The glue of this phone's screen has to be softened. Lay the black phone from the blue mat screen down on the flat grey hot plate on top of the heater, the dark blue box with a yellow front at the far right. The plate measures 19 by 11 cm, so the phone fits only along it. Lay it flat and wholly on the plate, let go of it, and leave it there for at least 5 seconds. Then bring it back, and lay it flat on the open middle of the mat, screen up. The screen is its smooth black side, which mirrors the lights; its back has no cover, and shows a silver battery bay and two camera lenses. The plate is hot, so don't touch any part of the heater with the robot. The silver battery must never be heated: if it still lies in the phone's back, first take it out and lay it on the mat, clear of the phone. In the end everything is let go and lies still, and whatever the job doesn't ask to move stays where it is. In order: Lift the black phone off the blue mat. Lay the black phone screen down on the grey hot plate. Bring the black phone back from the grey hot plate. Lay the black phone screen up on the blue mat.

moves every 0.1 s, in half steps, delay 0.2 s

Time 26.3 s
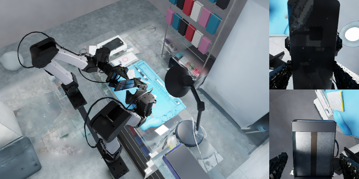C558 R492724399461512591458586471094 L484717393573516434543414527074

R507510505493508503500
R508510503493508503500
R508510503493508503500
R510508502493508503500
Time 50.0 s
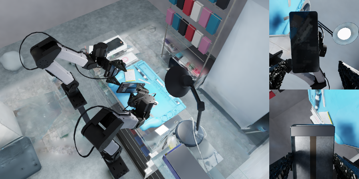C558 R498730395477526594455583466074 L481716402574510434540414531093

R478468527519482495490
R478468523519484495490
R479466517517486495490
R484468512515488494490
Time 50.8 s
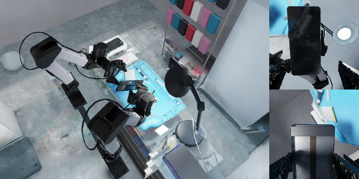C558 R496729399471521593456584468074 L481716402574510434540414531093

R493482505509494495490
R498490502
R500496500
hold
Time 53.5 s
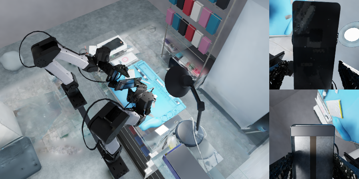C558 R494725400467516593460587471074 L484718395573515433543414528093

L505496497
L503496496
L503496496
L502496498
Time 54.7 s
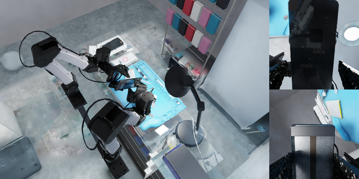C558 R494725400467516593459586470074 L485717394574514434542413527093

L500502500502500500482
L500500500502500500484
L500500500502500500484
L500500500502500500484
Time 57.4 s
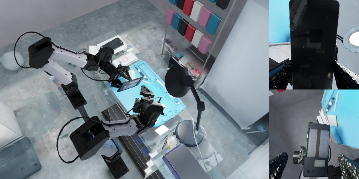C558 R505720382481521596472592474093 L488719393576529442546413516074

R510502437491504480500 L508538511535494524490
R511500433492504476500 L508544513538496528490
R510498437493506481500 L507538509532498525490
R500498445495502483500 L508544511536500528490
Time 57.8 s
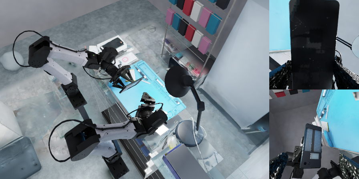C558 R510722373491530595480593469093 L490721394574544450553415504074

R493498454496498487500 L504554513541502533490
R493496467497498491500 L506556511547506534490
R487494482 L506552511551508534490
R483496493503494505500 L502554514553510535490
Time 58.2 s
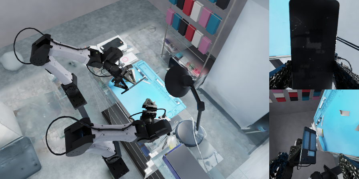C558 R514722364499535594490593465093 L493723394569558458560421489074

R487494494503496507500 L500556516553512537490
R490492496505498507500 L497556520553514537490
R492492497505498507500 L495556521553516537490
R492494497505498507500 L493554521555518537490
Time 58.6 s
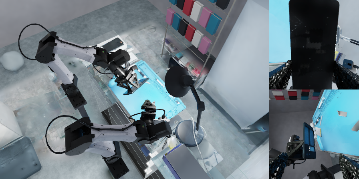C558 R513722363498536593493593464093 L496726393560574469566433467074

R494496499 L491554521555518537490
L489554520553520537490
L486554522553522537490
L486556524553524539490
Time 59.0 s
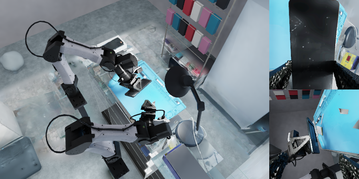C558 R512722362497534594491594466093 L499730393549585483569450447074

L486554524555524539490
L484558524555526539490
L482558525555526539490
L477574529547522536490
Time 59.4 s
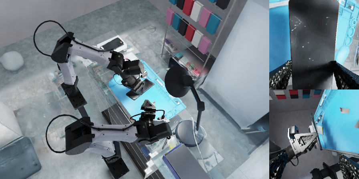C558 R512721362496534594490594466093 L501734393538592497565470430074

L477580531540518531490
L475580529532514527490
L476568527527510524490
L477566521521506520490
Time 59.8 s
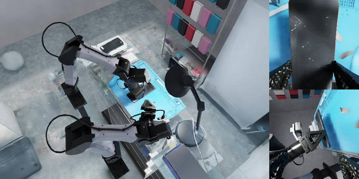C558 R512721362496534594490594466093 L502741394530595509559489420074

L477564519516504517490
L475564518514502516490
L473564518513500518490
L473562518513500518490
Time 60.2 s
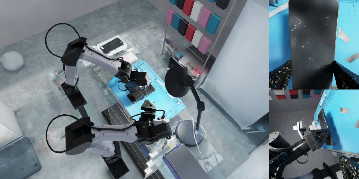C558 R512721362496534594490594466093 L503745395529595513556494418074

L473560518512500516490
L471554518512500516490
L471552518511500518490
L471552518511500518490
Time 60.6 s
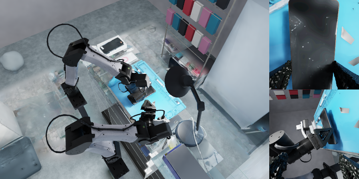C558 R512721362496534594490594466093 L503748395529595513556494418074

L471552518511500518490
L469552517511500518490
L467548517511500518490
L467546519511500518490
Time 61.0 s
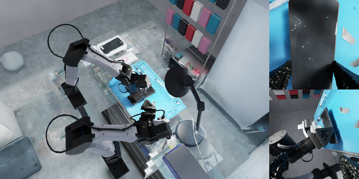C558 R512721362496534594490594466093 L503749395529595513556494418074

L467544519511500518490
L467544519511500518490
L471538516511500518490
L478524511508500513490
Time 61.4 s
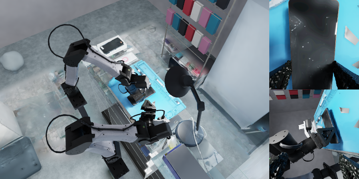C558 R512721362496534594490594466093 L502751395528595514556496418074

L485508508505500509490
L489498504
L491498503
L492498501
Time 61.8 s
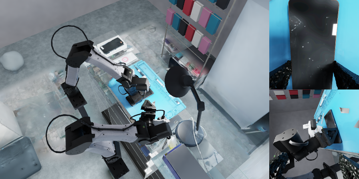C558 R512721362496533594490594466093 L501755397523596517556501417074

L492498501
L492498501
L494498501
L494498501
L494498501
L494498501
L496500501
L496500499
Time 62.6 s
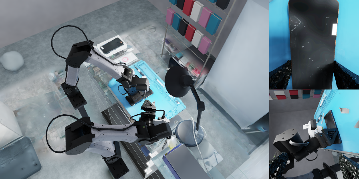C558 R512721362496533594490594466093 L500755397523596518556502417074

hold
L498500500500500500520
L498500500500500500520
L500500500500500498516
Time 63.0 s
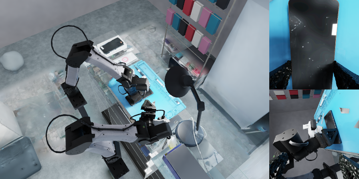C558 R512721362496533594490594466093 L500755397522596518556503417076

L515498496497500493500
L515498496497500493500
L513498496497500493500
L513480496497500493500
L513464496497500493500
L511436496499500492500
L511410494500500490500
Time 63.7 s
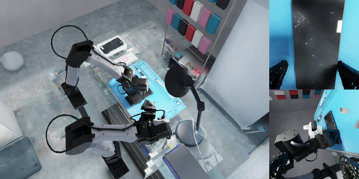C558 R512721362496534594490594466093 L498755397519596519556505417093

L507390491503500482500
L502384488507500479500
L494402489509500481500
L495420495511498483500
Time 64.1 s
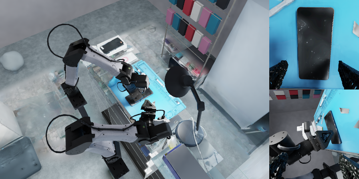C558 R512721362496534594490594466093 L499746397522596519556503417093

L500446502508496489500
L503462505505496491500
L508470503503496492500
L510472502502496490500
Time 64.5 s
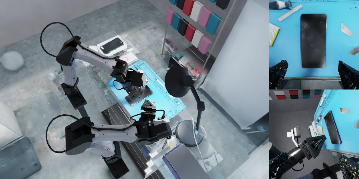C558 R512721362496534594490594466093 L497738395527594522555504416093

L512472500502496490500
L512472500502496490500
L510474500502498490500
L506480499501498492500
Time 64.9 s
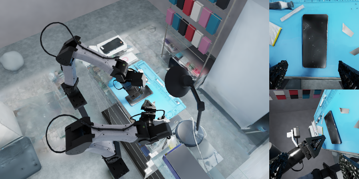C558 R512721362496534594490594466093 L497737395527594523555505417093

L504490501
hold
hold
hold
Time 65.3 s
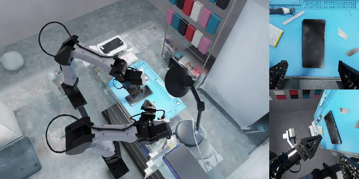C558 R512721362496534594490594466093 L498734395530592524556503417093

hold
hold
hold
hold
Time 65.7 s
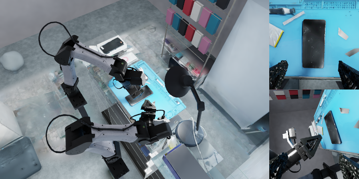C558 R512721362496534594490594466093 L498734395530592524556503418093

hold
hold
hold
hold
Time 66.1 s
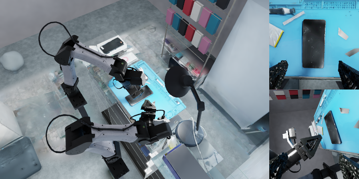C558 R512721362496534594490594466093 L498734395530592524556503418093

hold
hold
hold
hold
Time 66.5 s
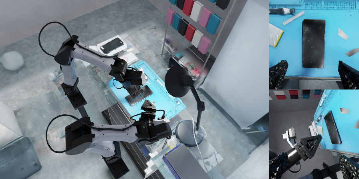C558 R512721362496534594490594466093 L498734395530592524556503418093

done
